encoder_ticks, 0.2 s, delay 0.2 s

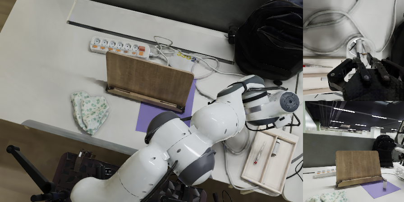R joints -31 49 -14 -85 29 139 32, 569 -500 116, 21 -2 -98, 98 -5 21, 27. Camera 119 -118 1322, 29 8 -96, 26 -97 0
1692,2600,1886,1084,2373,3634,2414,27

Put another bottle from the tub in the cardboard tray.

1692,2604,1886,1078,2372,3637,2413,28
